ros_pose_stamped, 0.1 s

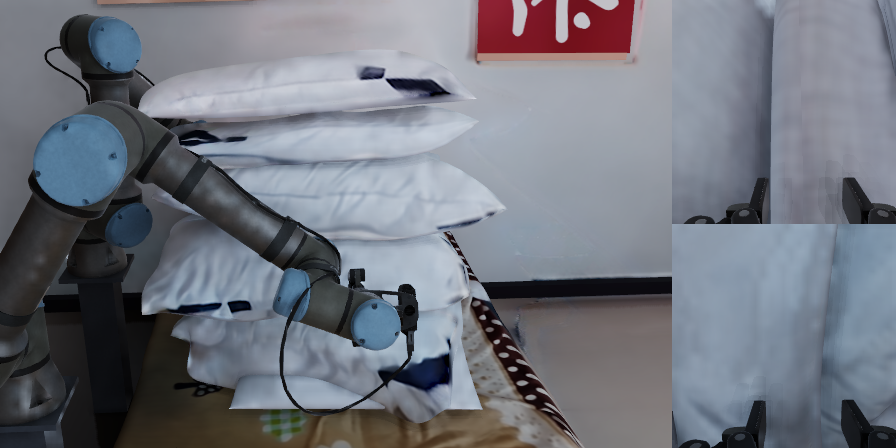R 622 -265 310, 1 94 -35, 2 -35 -94, 53. L 475 233 313, 44 -84 -31, 0 -34 94, 52. Camera 487 -1535 950, 7 93 -35, 100 -8 0
right_pose: {position: {x: 0.6220, y: -0.2649, z: 0.3100}, orientation: {x: -0.822, y: -0.007, z: -0.008, w: 0.569}}
right_gripper: {position: 0.0532}
left_pose: {position: {x: 0.4755, y: 0.2327, z: 0.3132}, orientation: {x: 0.798, y: 0.131, z: 0.184, w: 0.558}}
left_gripper: {position: 0.0521}

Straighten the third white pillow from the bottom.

right_pose: {position: {x: 0.6221, y: -0.2649, z: 0.3046}, orientation: {x: -0.822, y: -0.006, z: -0.006, w: 0.569}}
right_gripper: {position: 0.0527}
left_pose: {position: {x: 0.4746, y: 0.2327, z: 0.3093}, orientation: {x: 0.798, y: 0.132, z: 0.183, w: 0.559}}
left_gripper: {position: 0.0522}
